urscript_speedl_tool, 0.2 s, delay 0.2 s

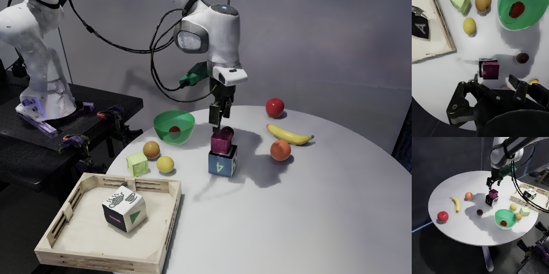R 48 553 865, 0 100 0, 37 0 93, 88. Camera 721, 0 57 82, 100 0 0

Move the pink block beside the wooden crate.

speedl(in_tool([0.001, -0.002, 0.111, 0.00, 0.01, -0.06]), a=5)
rq_move(1)
